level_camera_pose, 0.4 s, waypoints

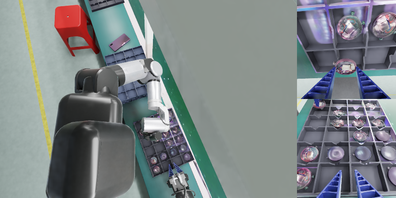R 142 965 -165, -27 57 77, 93 -5 37, 26. L -34 959 31, -20 98 -7, 32 0 -95, 41. Camera 1007, 0 97 25, 100 0 0
R535741209473557577593495537026 L491740258480598493532500405041

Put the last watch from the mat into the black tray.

R537741209473556578593495537025 L493740255481598493535500406030
